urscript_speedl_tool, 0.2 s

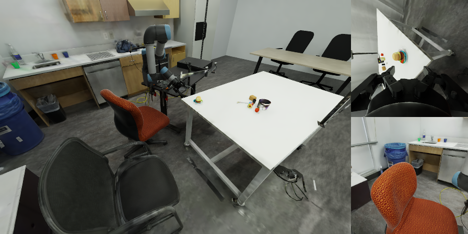R 82 657 1213, 70 64 -32, -59 77 26, 85. Camera 1545, 0 63 77, 100 0 0

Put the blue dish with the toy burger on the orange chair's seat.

speedl(in_tool([0.012, -0.027, 0.115, 0.00, 0.00, 0.00]), a=5)
rq_move(123)
